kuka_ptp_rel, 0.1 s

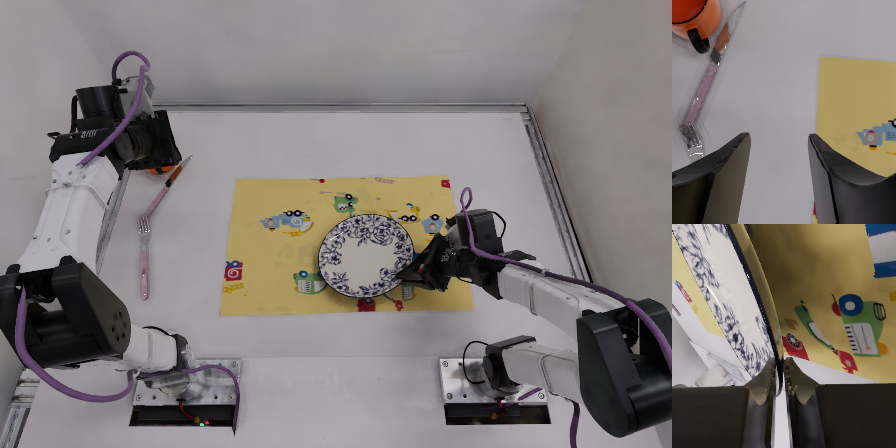R joints 15 71 23 -8 -31 56, 205 -135 65, 34 61 -71, -38 -61 -70, 5. L joints 11 85 76 -35 9 1, 398 351 228, 73 -2 -69, 6 -99 10, 42. Camera -111 12 851, 49 0 -87, 0 -100 0

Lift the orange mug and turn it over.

R: PTP_REL {A1 2.52, A2 0.81, A3 -0.51, A4 2.91, A5 2.00, A6 2.79}
R: GRIP(0.0)
L: PTP_REL {A1 0.47, A2 3.26, A3 2.11, A4 -0.46, A5 0.18, A6 1.23}
L: GRIP(42.1)
